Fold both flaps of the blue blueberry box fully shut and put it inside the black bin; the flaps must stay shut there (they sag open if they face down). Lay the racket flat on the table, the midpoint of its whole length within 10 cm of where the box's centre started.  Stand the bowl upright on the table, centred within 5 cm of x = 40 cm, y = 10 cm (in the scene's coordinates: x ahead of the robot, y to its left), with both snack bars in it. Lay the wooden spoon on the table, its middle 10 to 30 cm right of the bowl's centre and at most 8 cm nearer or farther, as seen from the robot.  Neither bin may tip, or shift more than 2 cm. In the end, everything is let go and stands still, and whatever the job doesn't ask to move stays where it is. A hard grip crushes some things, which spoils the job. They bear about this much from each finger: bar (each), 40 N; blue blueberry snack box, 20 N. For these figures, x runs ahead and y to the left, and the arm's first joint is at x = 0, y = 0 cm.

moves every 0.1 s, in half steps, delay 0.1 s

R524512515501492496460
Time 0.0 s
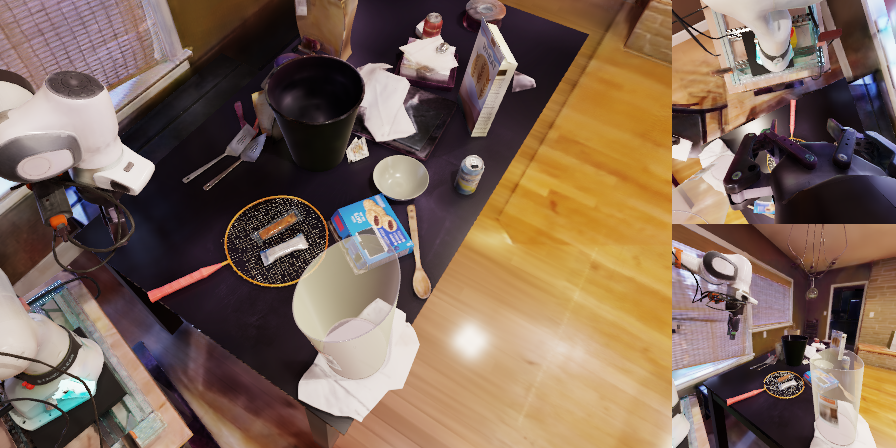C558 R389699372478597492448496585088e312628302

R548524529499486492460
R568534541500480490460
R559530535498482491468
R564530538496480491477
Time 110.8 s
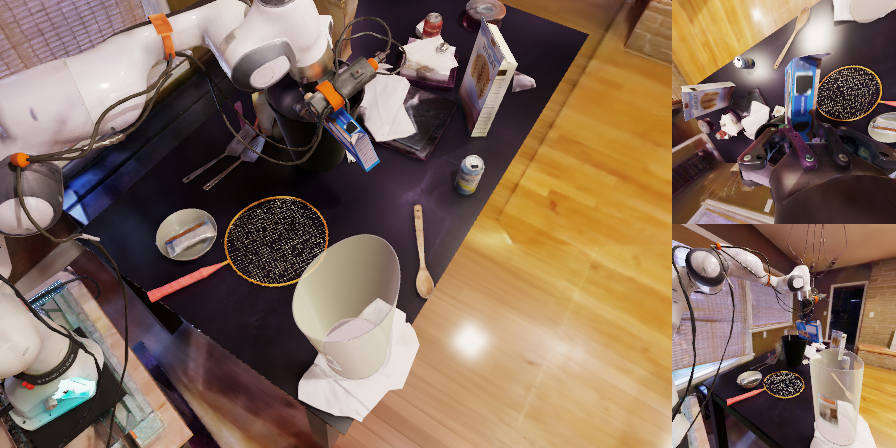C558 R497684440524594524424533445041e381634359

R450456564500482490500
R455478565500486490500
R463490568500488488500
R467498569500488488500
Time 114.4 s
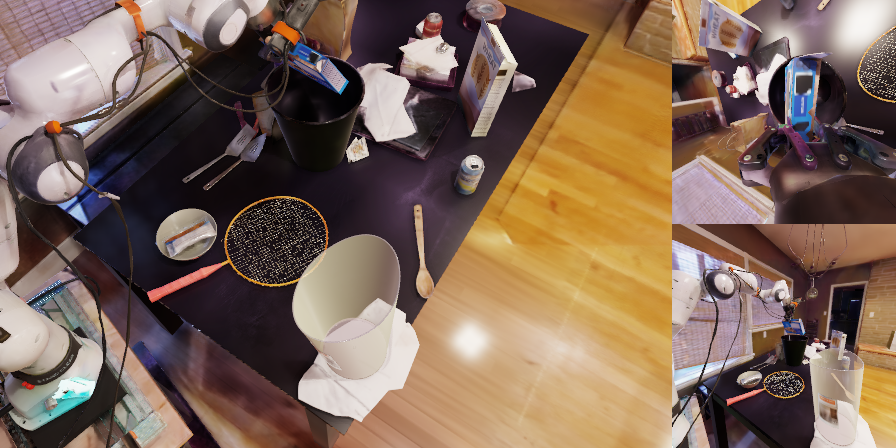C558 R474687492532586539445550433041e377641374

R497498495
R496498497
hold
hold
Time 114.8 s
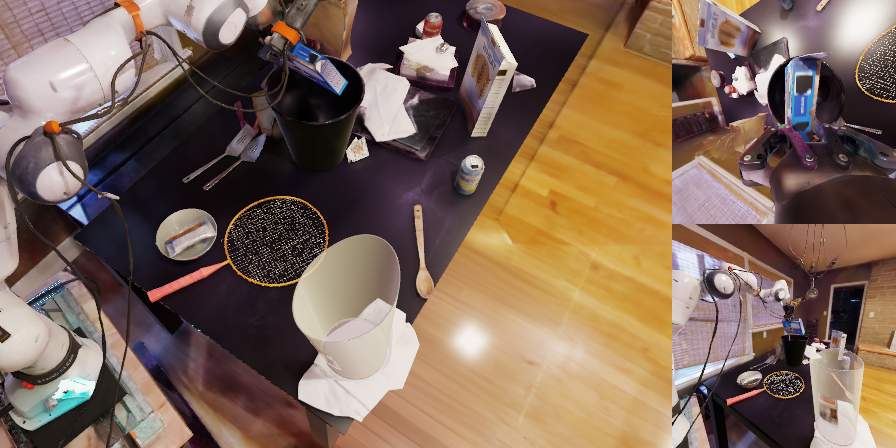C558 R474687491531587539445550433041e377641374

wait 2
R503532505498500502500
R507562507495500503500
R508572510
R513590517495500505500
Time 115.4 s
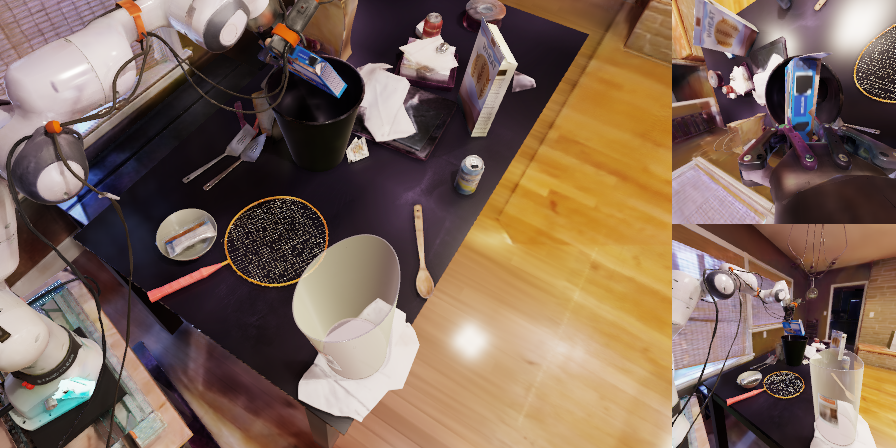C558 R474688491531587538445549432041e377641374

R516596521495500505500
R518584522
R522584526499500504500
R525584529500500502500
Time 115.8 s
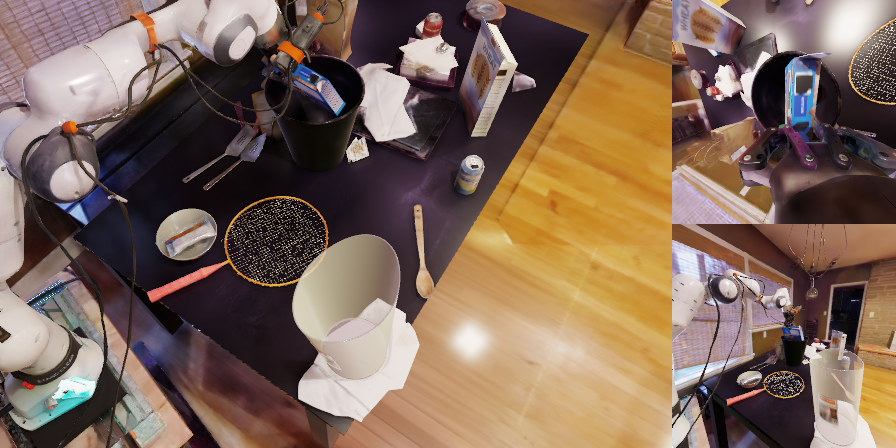C558 R474704491527591532443542429041e379646378

R525566529
R527572529502500502500
R527578529502500502500
R524558527
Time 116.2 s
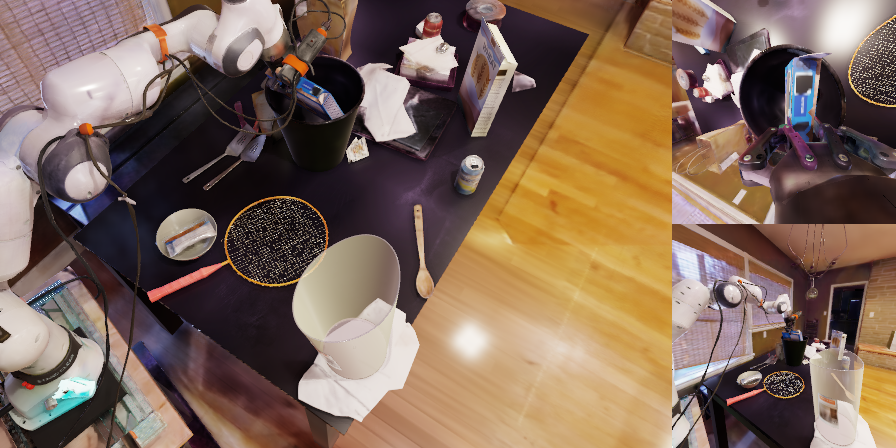C558 R475715492525592529442539428041e381650381

R524560527504500503500
R524556527
R522554526504500503500
R520542526
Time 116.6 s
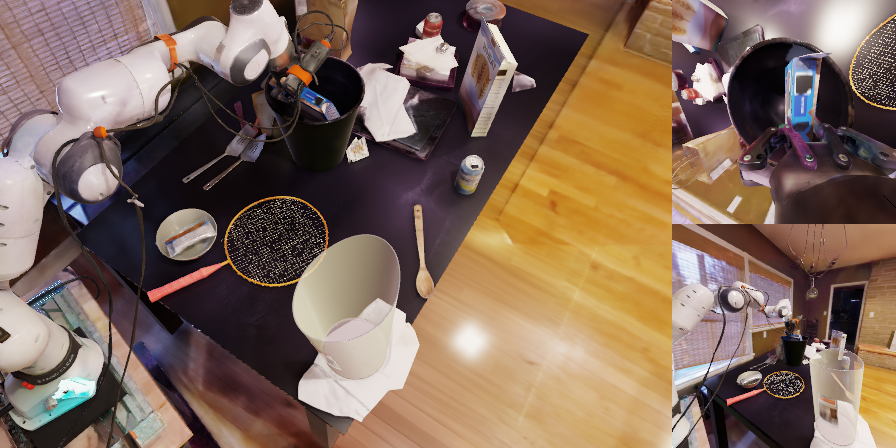C558 R476724493524593527442536427041e383655383

R520538526506500501500
R518532524506500501500
R516530521506500503500
R516522521508500501500
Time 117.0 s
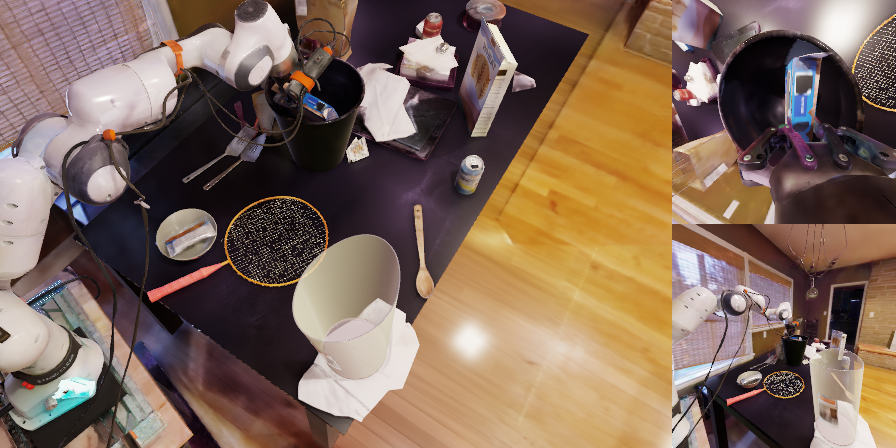C558 R477729494524594526442535427041e384659385

R515522519508500503500
R515522519508500503500
R515524519508500503500
R515528519506500503500
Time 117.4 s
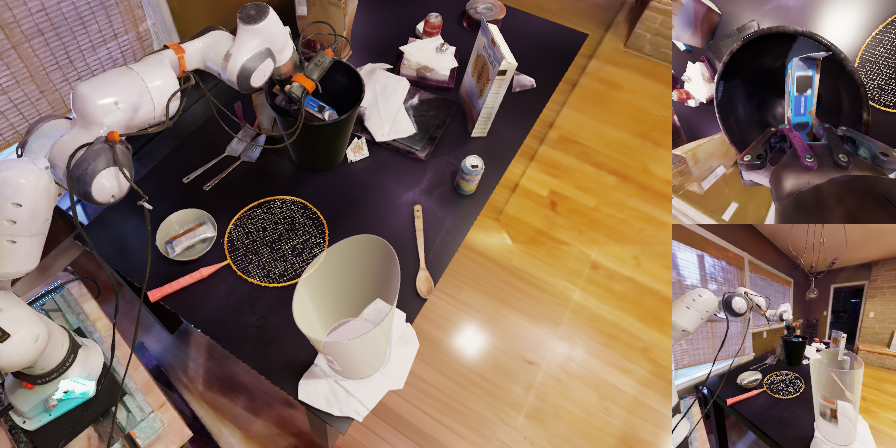C558 R477731495524594525442535426041e385661386

R513526519506500503500
R511520518508500503500
R511514516508502503500
R512508514508502503515
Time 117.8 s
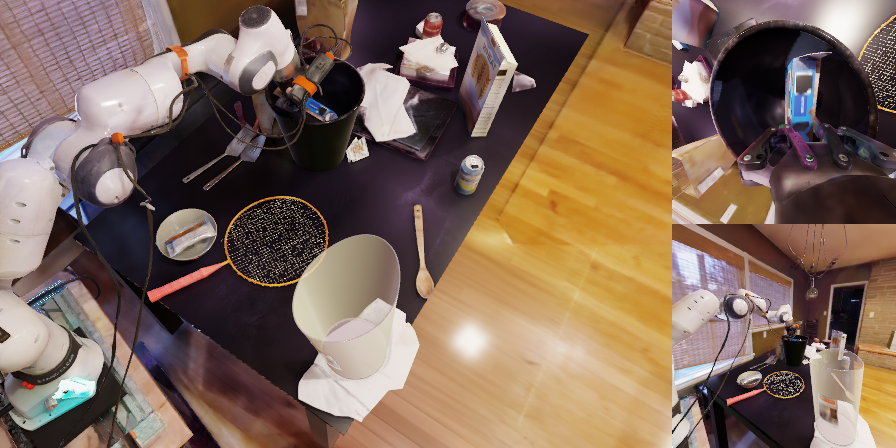C558 R477734495524594525442534426041e386662387

R512506514508500503515
R510506514508500503513
R508508514506500503500
R504510511
